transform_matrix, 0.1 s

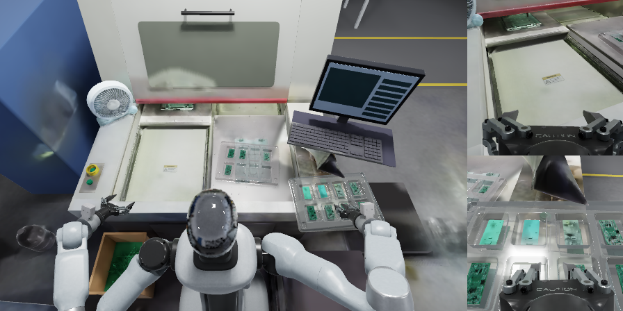R 261 -556 148, 68 6 -73, 10 -100 0, 36. L 297 457 148, 76 -28 -59, -36 -93 -3, 101. Camera -192 -49 1239, 56 -1 -83, 0 -100 1
right matrix: 0.729 0.096 0.678 0.261 0.074 -0.995 0.062 -0.556 0.681 0.004 -0.732 0.148; gripper: 0.036
left matrix: 0.539 -0.359 0.762 0.297 -0.230 -0.933 -0.277 0.457 0.810 -0.026 -0.586 0.148; gripper: 0.101

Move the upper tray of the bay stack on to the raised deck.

right matrix: 0.728 0.095 0.679 0.261 0.073 -0.995 0.061 -0.556 0.682 0.005 -0.732 0.138
